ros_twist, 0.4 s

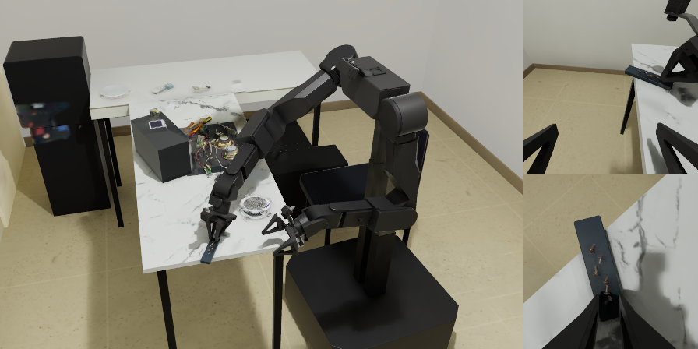R 601 97 29, 36 30 -88, 65 -76 0, 21. L 449 233 75, 94 0 -35, 1 -100 2, 99. Camera 905 1429 1213, -28 -78 -56, -94 34 0

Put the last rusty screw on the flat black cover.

right_twist: {linear: {x: -0.014, y: -0.043, z: 0.067}, angular: {x: -0.07, y: 0.04, z: 0.08}}
right_gripper: {position: 0.022}
left_twist: {linear: {x: 0.000, y: 0.000, z: 0.000}, angular: {x: 0.00, y: 0.00, z: 0.00}}
left_gripper: {position: 0.099}
